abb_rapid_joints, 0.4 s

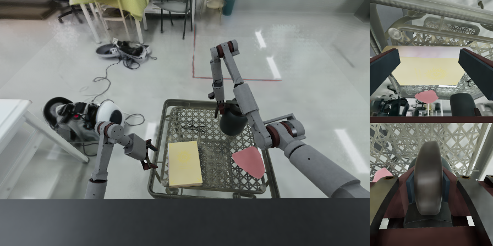R joints 156 -102 -101 -43 -10 116 -73, 649 -197 181, -5 -27 -96, 99 -10 -2, 26. L joints -84 -107 115 -122 -5 112 -121, 416 132 95, 4 -42 -90, 100 9 0, 78. Torso joints 530. Base. Head 0 55. Camera 113 -1 819, 58 0 -82, 0 -100 0
T_ROB_R: MoveAbsJ [156.0,-102.2,-100.9,-42.7,-10.2,115.6,-72.8], vmax, fine, tool0;
T_ROB_R: g_MoveTo 26.3;
T_ROB_L: MoveAbsJ [-84.4,-106.7,115.3,-121.9,-5.0,111.6,-120.6], vmax, fine, tool0;
T_ROB_L: g_MoveTo 78.2;
Set_torso [530.3];
Set_base [0.0,0.0,0.0];
Set_head [0.0,55.0];

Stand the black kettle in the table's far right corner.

T_ROB_R: MoveAbsJ [155.2,-94.2,-104.6,-47.3,-4.9,111.1,-97.7], vmax, fine, tool0;
T_ROB_R: g_MoveTo 0.0;
T_ROB_L: MoveAbsJ [-84.2,-102.7,117.2,-119.7,-7.6,106.5,-122.9], vmax, fine, tool0;
Set_base [0.0,-0.1,0.0];
Set_head [0.0,54.9];
